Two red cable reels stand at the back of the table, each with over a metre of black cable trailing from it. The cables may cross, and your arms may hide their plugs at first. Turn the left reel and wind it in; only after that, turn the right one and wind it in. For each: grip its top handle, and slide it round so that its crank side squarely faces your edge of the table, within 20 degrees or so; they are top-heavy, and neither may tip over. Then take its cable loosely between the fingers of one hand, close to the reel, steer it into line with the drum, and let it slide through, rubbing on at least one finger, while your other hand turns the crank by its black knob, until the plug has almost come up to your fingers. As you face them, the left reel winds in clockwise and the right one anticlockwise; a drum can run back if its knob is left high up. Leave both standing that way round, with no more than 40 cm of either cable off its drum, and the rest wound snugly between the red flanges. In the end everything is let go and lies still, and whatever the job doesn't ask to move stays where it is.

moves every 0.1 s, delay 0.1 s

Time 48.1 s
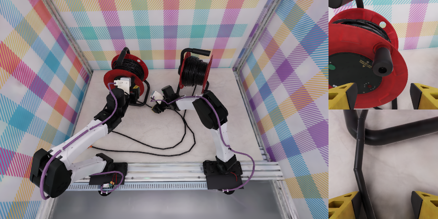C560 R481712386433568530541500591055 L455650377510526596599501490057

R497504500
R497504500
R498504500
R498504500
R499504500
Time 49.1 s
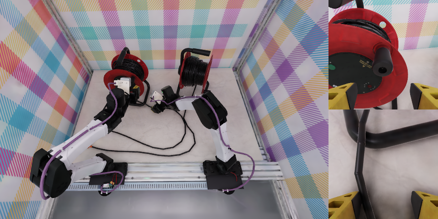C560 R480712386432567530541500591045 L455650377510526596599501490057

R501504500499501498472
R502504501498502498492
R503504501
R503504501
R503504501
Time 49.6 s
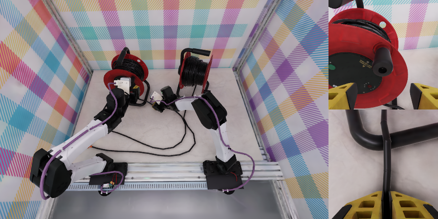C560 R479712386432567530540500591008 L455650377510526596599501490057

R503504501
R503496501
R503489502
R503481507498506500500
R504473512497510502500
R504469519497516505500
R505466526498521507500
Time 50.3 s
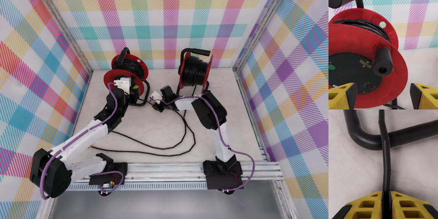C560 R479712386433568530544504590008 L455650377510526596599501490057

R506462532499524509500
R507459537500526510500
R504457541502525510500
R499455544503523511500
R491456544505517511500
